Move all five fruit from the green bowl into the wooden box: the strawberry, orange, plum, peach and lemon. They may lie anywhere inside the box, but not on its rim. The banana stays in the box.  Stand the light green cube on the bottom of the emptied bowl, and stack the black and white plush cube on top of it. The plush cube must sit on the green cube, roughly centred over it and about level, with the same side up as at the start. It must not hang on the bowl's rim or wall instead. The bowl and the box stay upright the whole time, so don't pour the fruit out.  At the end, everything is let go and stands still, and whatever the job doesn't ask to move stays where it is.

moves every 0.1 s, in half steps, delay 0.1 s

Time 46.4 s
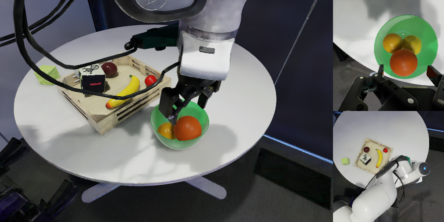C544 R510583327493599508580501560085e419452295

R511510507497506499500
R513508506497506499500
R510508505497506499500
R510508505
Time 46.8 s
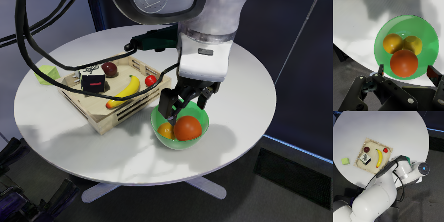C544 R511583327493599508581501559085e419453296

R510508505
R510506505
R510502503
R507500502
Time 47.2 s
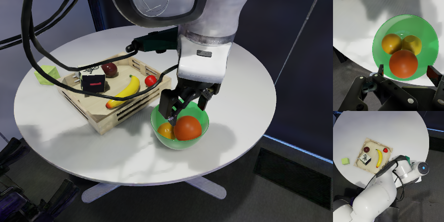C544 R511585328494599508582501558085e419453296

R504498500
hold
R499498496
R498498494
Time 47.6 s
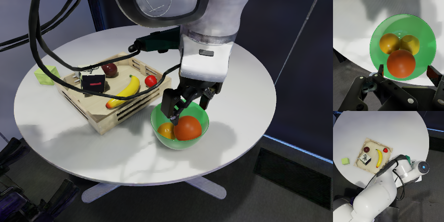C544 R512584328494600508582500558085e420454297

R498498494
R498498494
R498498494
R498498494
R497498497
R497498497
R496498500
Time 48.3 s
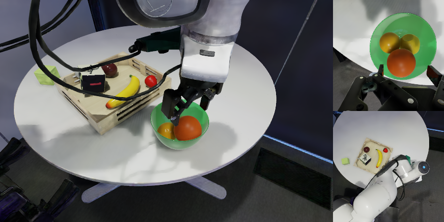C544 R512584328494600507582500558085e420454297

R496498500
R498518501
R501538502500502504500
R503560503
R506578504501504502500
R505578507
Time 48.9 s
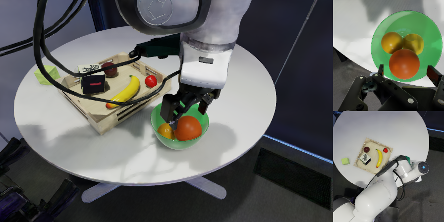C544 R511590327492599506581504558085e421456298

R505572509504504499500
R509548514505504496500
R514528514507502495500
R516512515507502495500
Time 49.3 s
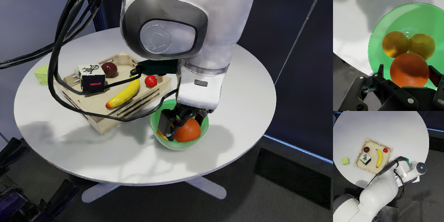C544 R510598326490599504582506557085e424460299

R516506515507502495500
R514504514507502495500
R511506513507502495500
R510508509505500496460
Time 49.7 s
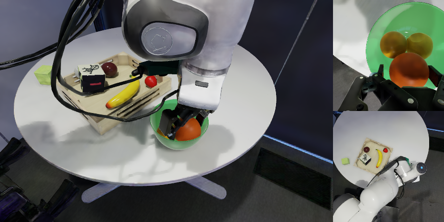C544 R511598327491599506583504556085e425461299

R507506506503498497460
R505504502501498497460
R503502501502498499460
R500502500500498500460
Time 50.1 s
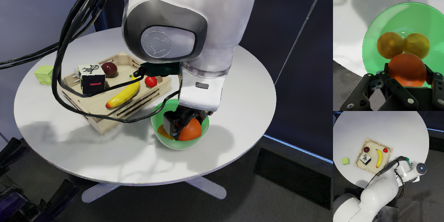C544 R512598328492599507583502556067e425461300

R498502501500500500460
R498502501500500500460
hold
R495482498
R490460495
R484430497
R476402498
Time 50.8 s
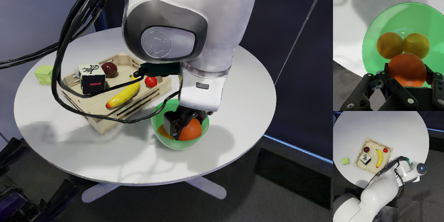C544 R512597328493599508583501556067e424460299

R450378521497484499490
R419366541496470500490
R393392579494460500490
R380424606494454500490
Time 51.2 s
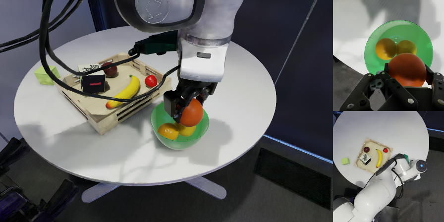C544 R509583337496599509576497565067e418454298

R369462612491452499490
R367486611491450499490
R370498603490450497490
R377498600492450495490
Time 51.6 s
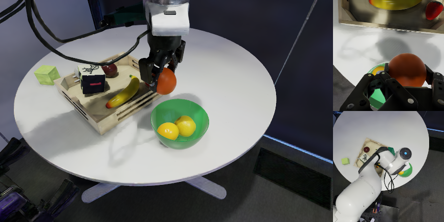C544 R491580359494600506558498582067e410450301

R383496598493450492490
R386496601495450491490
R390496604495450491490
R393498607495450491490
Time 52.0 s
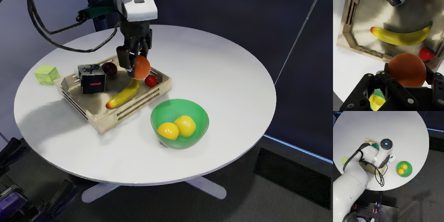C544 R472582377495600504535498594067e404451306

R406520613494450489490
R416542617494450489490
R447582597494456489490
R475614574494464489490
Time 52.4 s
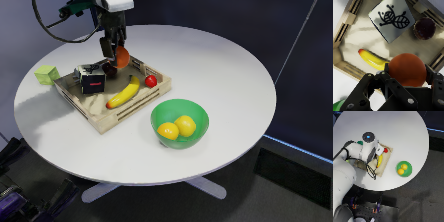C544 R455586395496600503512497599067e400456313

R498608535495476491490
R510592505495486491490
R514560491495492493490
R508534488496494495490
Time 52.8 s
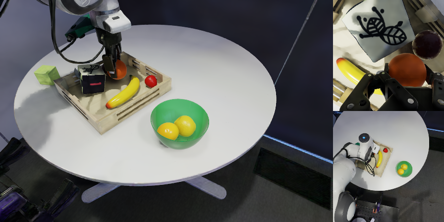C544 R453603398498600502503499600067e401465320

R506508493496496495490
R506494498
R506492498499496496521
R506492498499496496521
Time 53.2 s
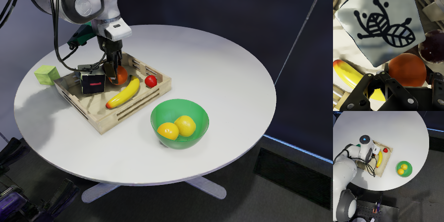C544 R453605398498600501503499600067e401467321

R506492498499496496521
R506492498497498497514
R504492499497498499505
R503492497
